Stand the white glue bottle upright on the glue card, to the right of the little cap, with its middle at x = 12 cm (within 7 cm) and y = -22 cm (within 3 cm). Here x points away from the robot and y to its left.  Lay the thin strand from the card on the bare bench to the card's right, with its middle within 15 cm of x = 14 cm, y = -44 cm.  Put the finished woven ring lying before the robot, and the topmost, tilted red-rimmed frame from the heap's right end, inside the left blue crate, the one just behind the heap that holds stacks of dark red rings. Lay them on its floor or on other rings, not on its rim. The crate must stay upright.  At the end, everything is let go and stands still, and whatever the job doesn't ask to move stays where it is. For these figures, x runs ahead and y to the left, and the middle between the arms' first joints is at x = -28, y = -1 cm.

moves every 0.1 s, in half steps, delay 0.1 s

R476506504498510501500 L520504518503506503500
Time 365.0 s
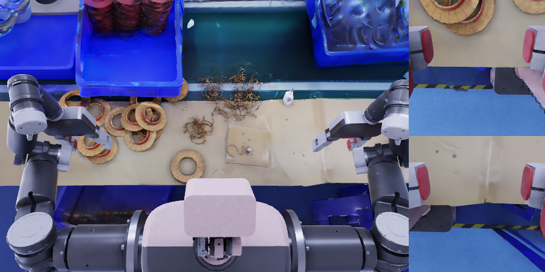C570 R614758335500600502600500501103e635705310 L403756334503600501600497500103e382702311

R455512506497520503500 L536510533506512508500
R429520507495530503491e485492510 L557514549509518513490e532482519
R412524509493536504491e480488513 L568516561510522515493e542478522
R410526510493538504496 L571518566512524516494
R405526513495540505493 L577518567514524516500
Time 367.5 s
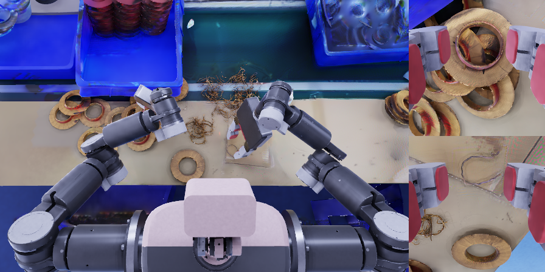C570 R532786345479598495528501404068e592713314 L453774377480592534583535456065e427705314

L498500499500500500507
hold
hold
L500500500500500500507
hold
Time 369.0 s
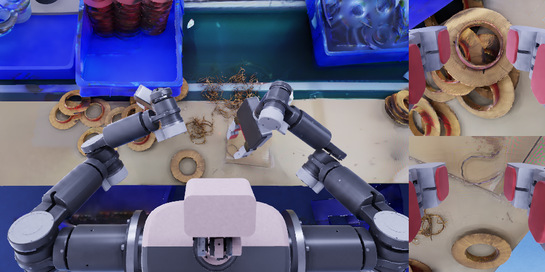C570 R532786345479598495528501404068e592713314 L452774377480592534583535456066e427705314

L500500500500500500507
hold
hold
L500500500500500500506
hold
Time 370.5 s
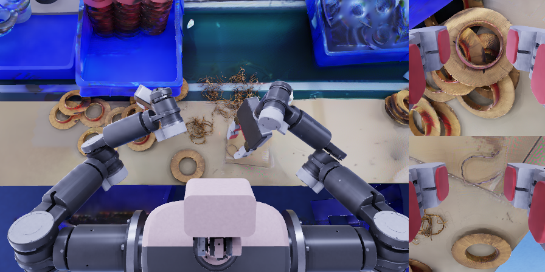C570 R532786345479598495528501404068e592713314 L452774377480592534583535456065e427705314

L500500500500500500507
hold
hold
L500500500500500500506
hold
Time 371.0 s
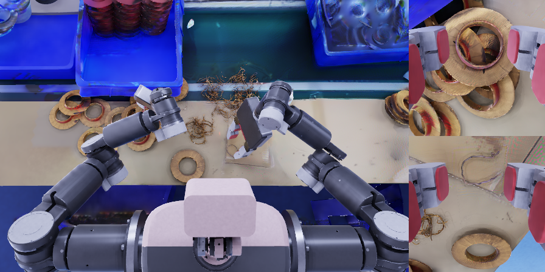C570 R532786345479598495528501404068e592713314 L452774377480592534583535456071e427705314

hold
L502500501500500500508
hold
hold
L500500500500500500507
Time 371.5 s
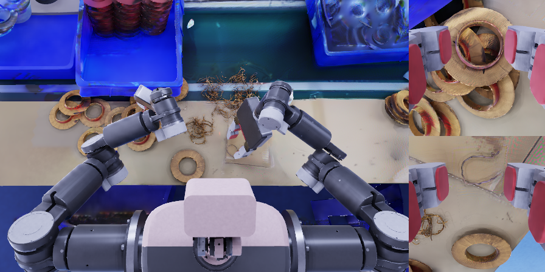C570 R532786345479598495528501404068e592713314 L452774377479592534583535456070e427705314

hold
hold
L500500500500500500505
hold
hold
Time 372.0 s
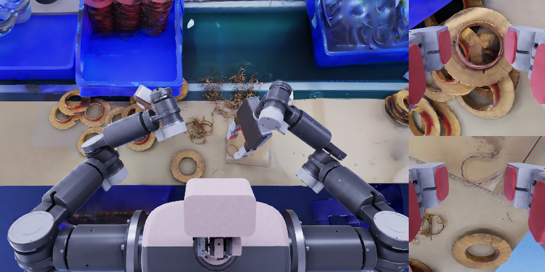C570 R532786345479598495528501404068e592713314 L452774377479592534583535456066e427705314

L500500500500500500507
hold
hold
L500500500500500500505
hold
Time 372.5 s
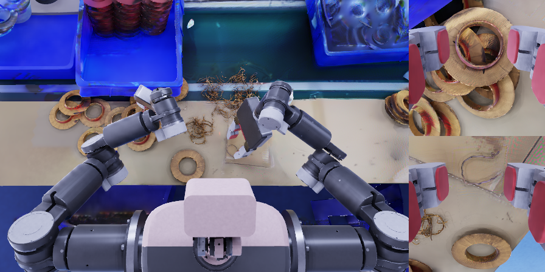C570 R532786345479598495528501404068e592713314 L452774377479592534583535456066e427705314

hold
hold
hold
L500500500500500500505
R498500499498498501460 L500502500500500500460
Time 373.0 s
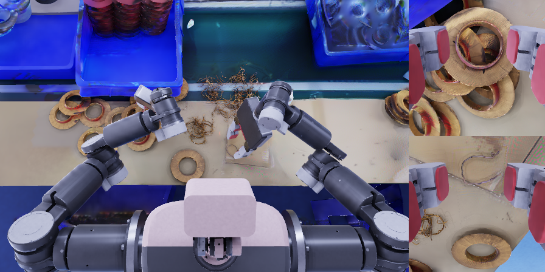C570 R532786345479598495528501404068e592713314 L452774377479592534583535456072e427705314

R496500499497498503460 L500504500500500500460
R496502499499500504485 L500504500
R496502499499500504480 L501504498499500502490
R496502499498500506500 L502504501499500502493e517510492
R497502497498498506500 L502504501500500500507e515514492
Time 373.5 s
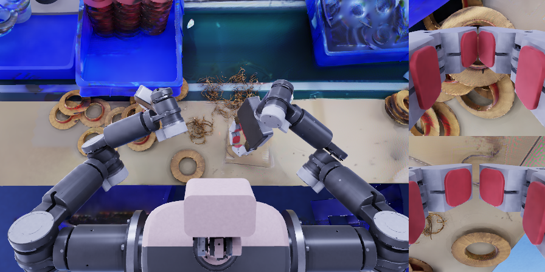C570 R531786345476597494528501404007e594713314 L453774378479591534583536456022e428706314

R497504497499498504500 L503506497
R496502499499500504500 L501504498
R496502499496498505505e513498504 L500504500
R497504497496498505500e513498504 L500504500
R498502499 L500504500499500502500
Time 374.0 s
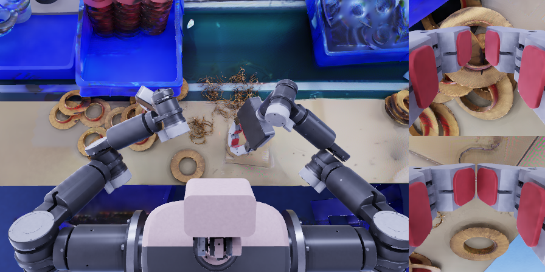C570 R530787344472596492529500404006e596715313 L453776377479592534583535456019e430707313

R496502499499500504500 L500506500
R495502496498498506500 L500506500499500502505
R497502497498498506500 L499504502e510508494
R496502499498498506500 L500504500e510510493
R498502499 L502506499500500500505
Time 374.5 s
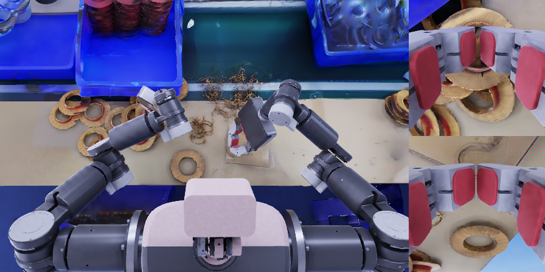C570 R529788344469594491530500405007e598716313 L453777377478591534582536456021e431708312

R498504499499500504500
R496504499498500506500 L500504500
R497504497496498505500 L500506500
R497504497496498505500 L500506500
R498504499498500506500 L499504502
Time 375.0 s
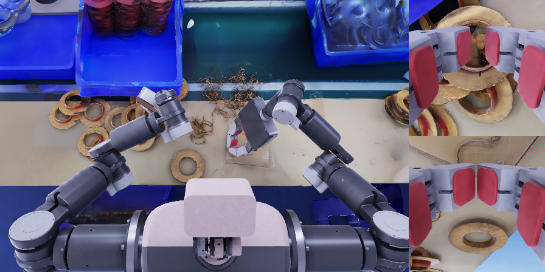C570 R529789343465593489530500405007e600717313 L453778377478592534582536456020e431709312

R496504499498500506500 L499504502
R496504499498498506500 L498504501500500500505
L500504500
R500504500 L500504500
R498504499 L499504502500500500505
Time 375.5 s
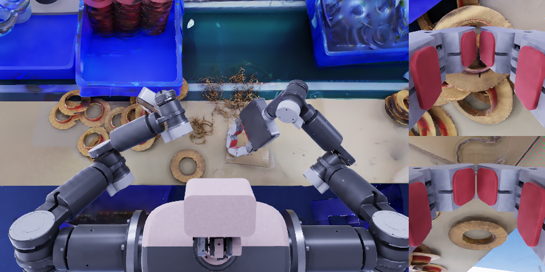C570 R528789343462591488531500405007e601719312 L453779377478592533582536456021e431709312

R498504499 L498504501
R498504499 L498504501
R498506499 L499504502
R498506499 L499504502500500500506
L500504500
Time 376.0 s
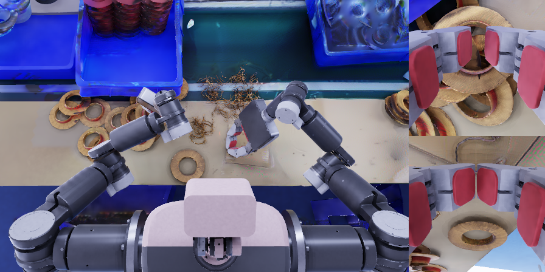C570 R527790343461591488531500405007e601719312 L453780378478592534582536456022e431710312

R498502499 L499504502e505508495
R500504500 L499504502
R500506500 L500506500
R500506500 L498504499
R500504500 L499504502
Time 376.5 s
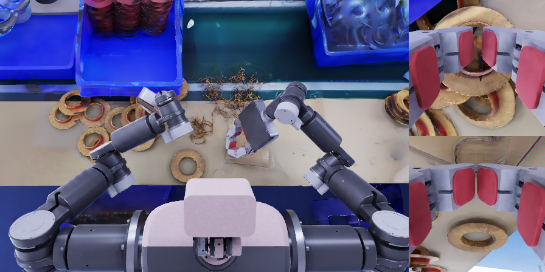C570 R527791343461591487531500405007e601720311 L453781378478591534582536456018e431711311

R498504499 L499504502500500500505
R500506500 L498504499
R500504500 L498504499
R499504502
R499504502 L500500500500500500505
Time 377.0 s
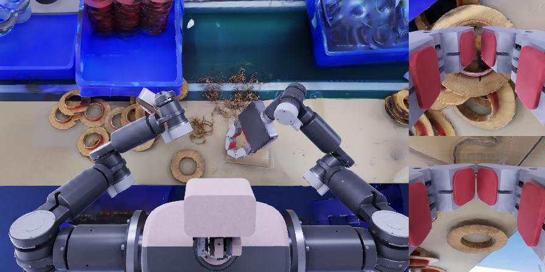C570 R527793343461591487531500405007e601721311 L452782378478592534582536456022e431711311

R500504500
R500504500
R500504500 L500500500500500500506
R500504500
R500504500
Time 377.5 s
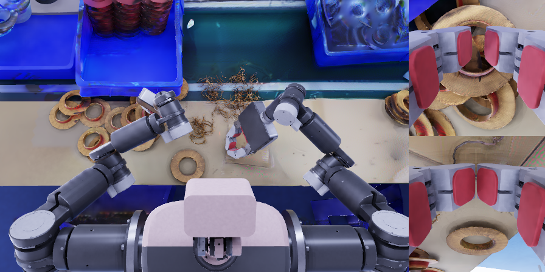C570 R527793342461591487531500405007e601721311 L452782378478592534582536456020e431711311

R500504500
R500504500
R499504502
R499504502
R500504500
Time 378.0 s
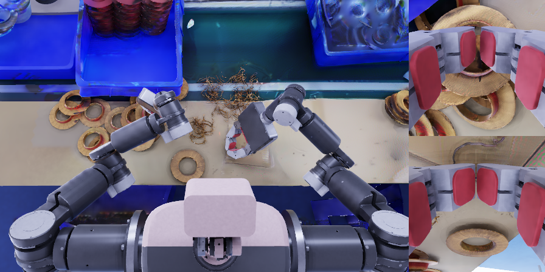C570 R527795343461591487531500405007e601721311 L452782378478592534582536456021e431711311

R500504500
R500506500
R500506500
R500504500
R500504500
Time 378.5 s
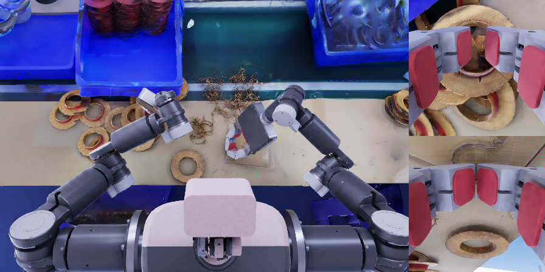C570 R527796342461591487531500405007e601722310 L452781378478592534582536456021e431711311

R499504502
R499504502 L500500500500500500505
R500504500
R500500500
hold
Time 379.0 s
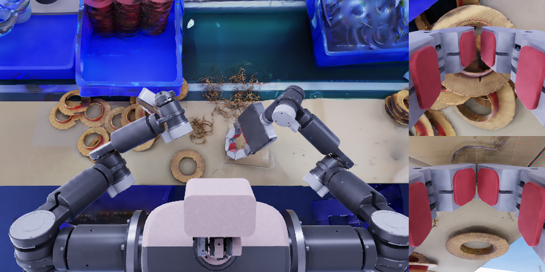C570 R527796343461591488531500405006e601722310 L452781378478592534582536456019e431711311

R500500500
R502498501
R502496501
L500500500500500500506
hold
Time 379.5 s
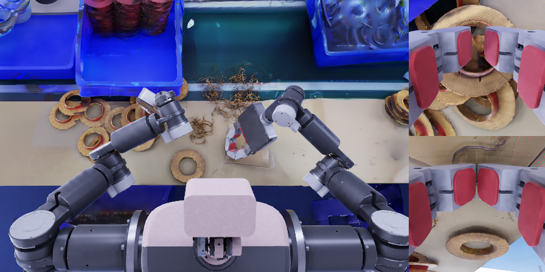C570 R527796343461591488531500405006e601722310 L452781378478592534582536456022e431711311

hold
hold
hold
hold
hold
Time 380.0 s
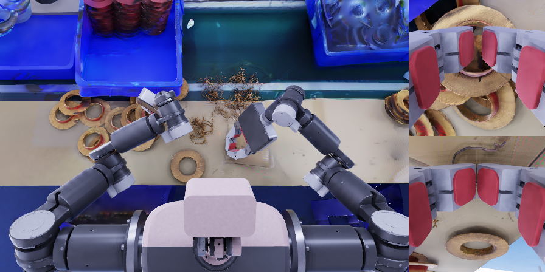C570 R527796343461591488531500405006e601722310 L452781378478592534582536456018e431711311

L500500500500500500505
hold
hold
L500500500500500500505
hold
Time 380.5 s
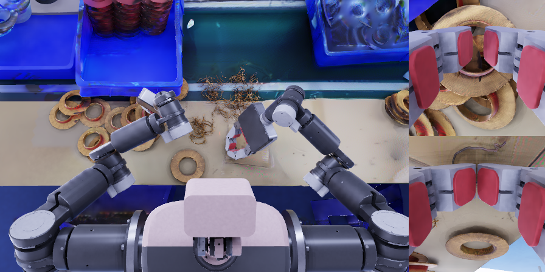C570 R527796343461591488531500405006e601722310 L452781378478592534582536456022e431711311

hold
hold
hold
hold
hold
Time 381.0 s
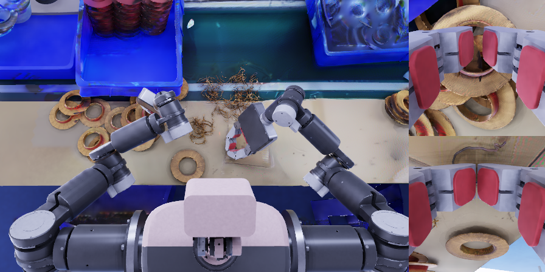C570 R527796343461591488531500405006e601722310 L452781379478592534582536456017e431711311

L500500500500500500505
hold
hold
hold
hold
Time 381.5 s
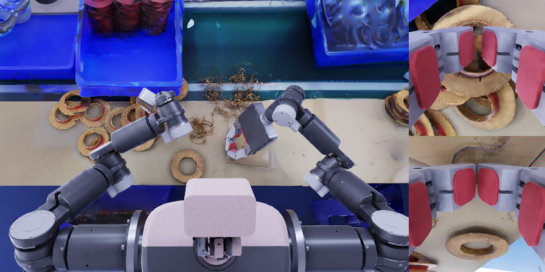C570 R527796343461591488531500405006e601722310 L452781378478592534582536456022e431711311

hold
hold
L500500500500500500506
hold
hold
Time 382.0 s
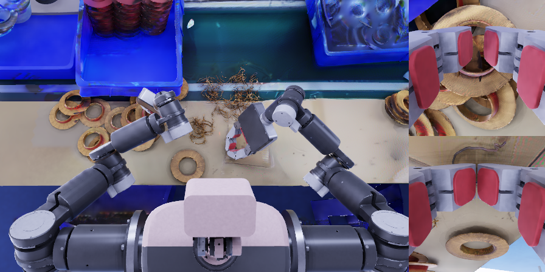C570 R527796343461591488531500405006e601722310 L452782379478592534582536456016e431711311

L500500500500500500505
hold
hold
hold
hold
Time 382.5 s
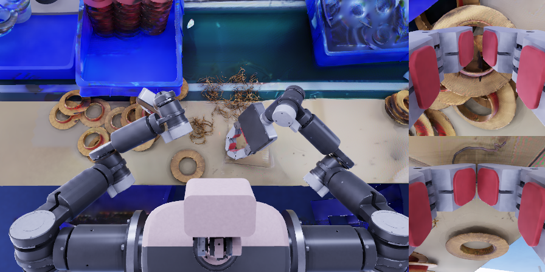C570 R527796343461591488531500405006e601722310 L452782379478592534582536456022e431711311

hold
hold
L500500500500500500506
hold
hold
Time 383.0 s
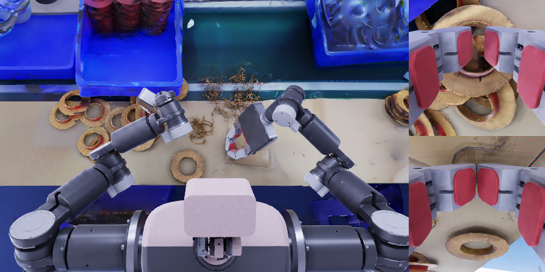C570 R527796343461591488531500405006e601722310 L452782379478592534582536456019e431711311

hold
hold
hold
hold
L500500500500500500505
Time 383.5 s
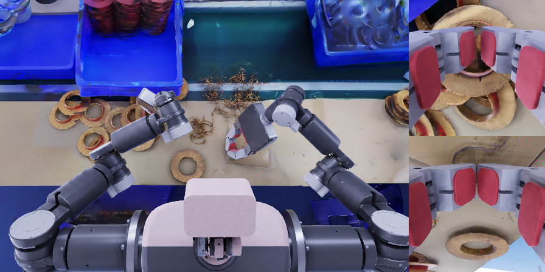C570 R527796343461591488531500405006e601722310 L452781379478592534582536456023e431711311

hold
hold
hold
hold
hold
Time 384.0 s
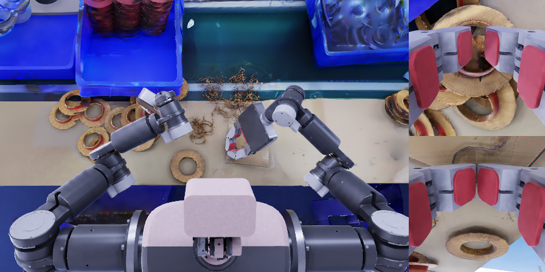C570 R527796343461591488531500405006e601722310 L452781379478591534582536456017e431711311

hold
hold
hold
hold
L500500500500500500505
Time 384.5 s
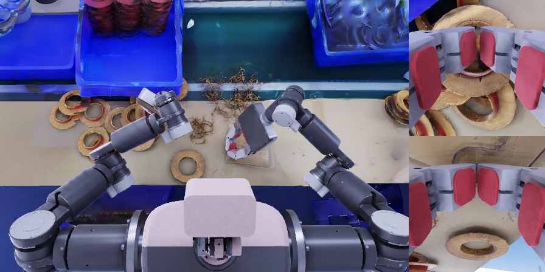C570 R527796343461591488531500405006e601722310 L452781379478591534582536456022e431711311

hold
hold
hold
hold
hold
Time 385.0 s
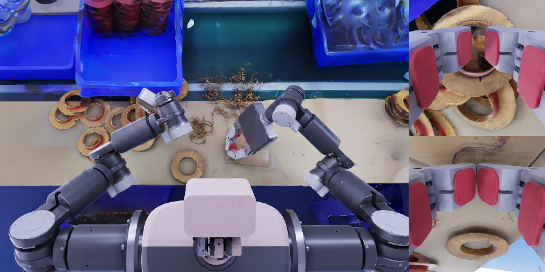C570 R527796343461591488531500405006e601722310 L452781379478591534582536456020e431711311

hold
L500500500500500500505
hold
hold
L500500500500500500505
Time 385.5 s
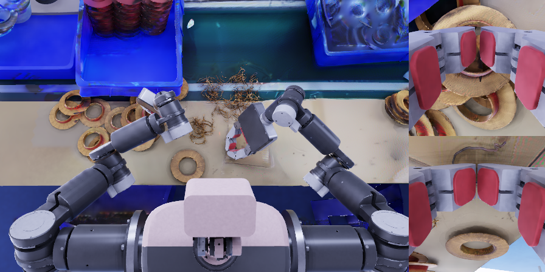C570 R527796343461591488531500405006e601722310 L452781379478591534582536456022e431711311

hold
hold
hold
hold
hold
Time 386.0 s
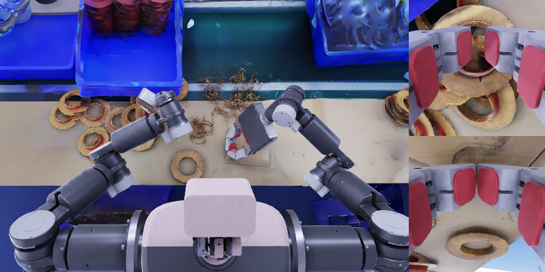C570 R527796343461591488531500405006e601722310 L452781379478591534582536456021e431711311

hold
L500500500500500500505
hold
hold
hold
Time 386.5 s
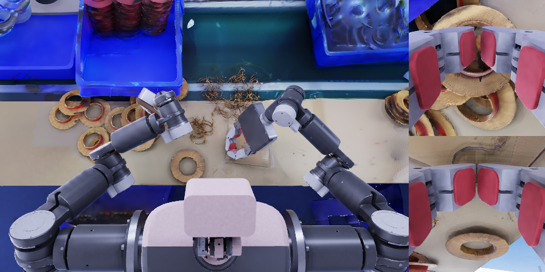C570 R527796343461591488531500405006e602722310 L452781379478591534582536456019e431712311

R501498498 L499510504500500500496
R502496494 L496520507500500500491
R505498491 L493524509
R506500487 L493524509
R508500500500504500500 L493522509
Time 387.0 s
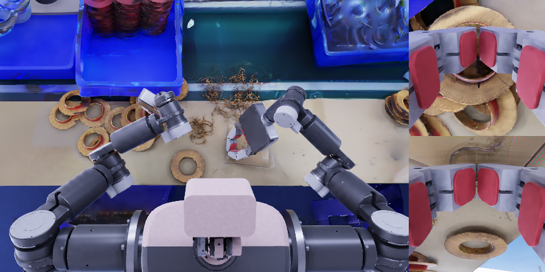C570 R528796341461591488531500405006e602723310 L452786380478592534582536456011e430713311

R512500516 L493522509
R520500533500508500500 L495512505502500501534
R529500545500512500500 L498504499502500501534
R533500547500512500500 L500502500500500500540
R531500544500512500500 L500500500500500500539
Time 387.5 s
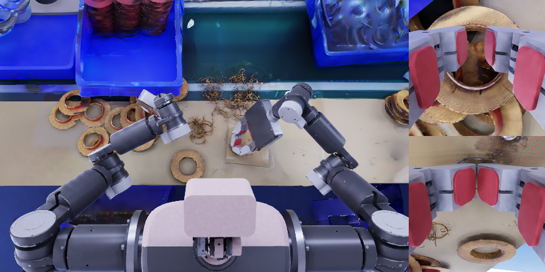C570 R534796350461591491523500403006e606722310 L451788382478591535582537457035e429714310

R540498536500512500500 L498498499500500500532
R549498526500512500500 L498500499500500500529
R554500513500514500500 L507482496500500500529e518494497
R557500505500514500500 L516462494500500500528e525482499
R558502502500512500500 L509448482498500499528
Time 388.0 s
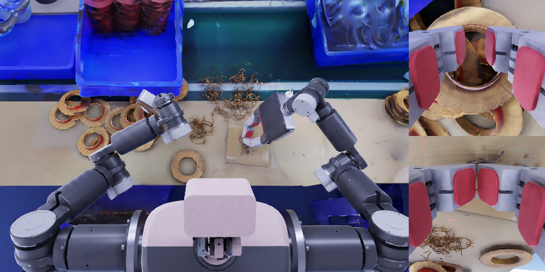C570 R545796356460591495513500401006e612722310 L451786381478591535582537456038e430714310

R555500503500512500500 L499438473500500500528
R556500501500510500500 L496444476500500500527
R556500501500506500500 L498456479500500500527
R549500501 L499476489501500498527
R544502500 L501494498501500498527
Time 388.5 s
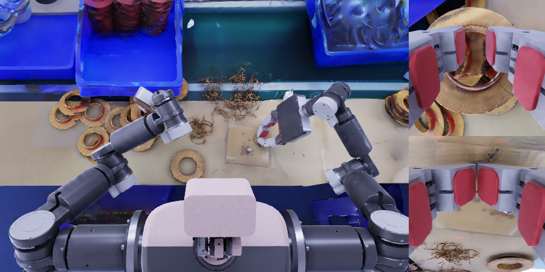C570 R560796356459591498505500400006e622725306 L451773375477591534582537456038e432710311

R533502501 L500500500500500500527
R527504499 L500500500500500500527
R527504499 L500500500500500500527e490494506
R527502499 L498500499500500500527e490494506
R534500499 L498496501502500501527
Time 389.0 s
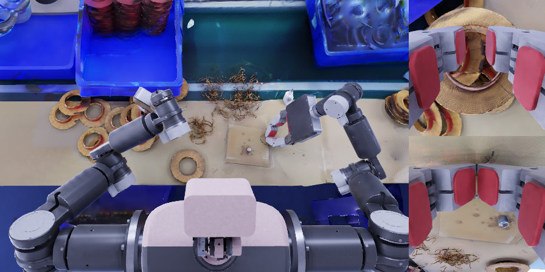C570 R569796357459591499504501400006e627725304 L451773375478592534582536456038e432710311

R537500500 L500500500500500500527
R548502501 L501502498500500500527
R554500499 L500500500500500500527
R556500499 L500500500500500500527
R556500501 L500500500500500500527
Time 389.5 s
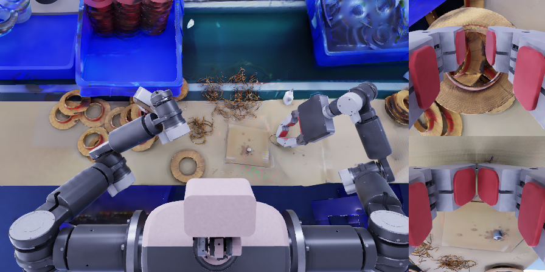C570 R581796356459591499505501400006e633723303 L451773375478591534582536456038e431710311

R544500500 L500500500500500500527
R534500499 L500500500500500500527
R513492499 L500500500500500500527
R498484499 L500500500500500500527
R493466504 L500500500500500500527
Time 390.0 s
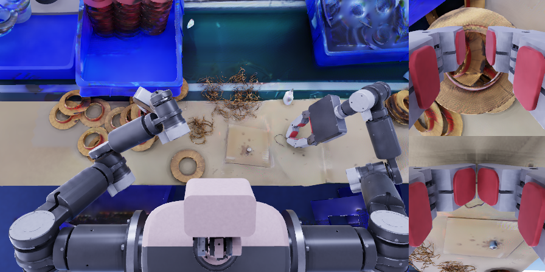C570 R588795356460591498504500400006e636721302 L451773375478591534582536456038e431710311

R494452507 L500500500500500500527
R496470505 L500500500500500500527
R499492502 L500500500500500500527
L500500500500500500527
L500500500500500500527
